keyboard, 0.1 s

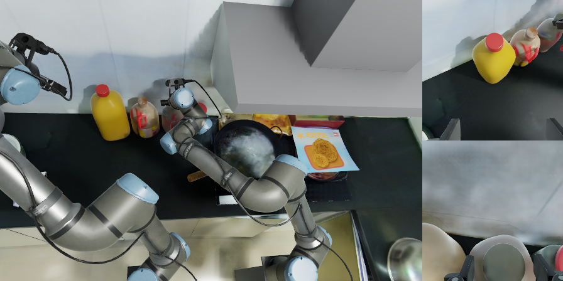R -28 1062 768, -13 83 54, 97 0 23, 65. L -402 727 537, 15 93 34, 94 -2 -35, 88. Camera 1292, 13 87 47, 99 -14 0

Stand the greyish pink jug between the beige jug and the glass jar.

R> r6 z22
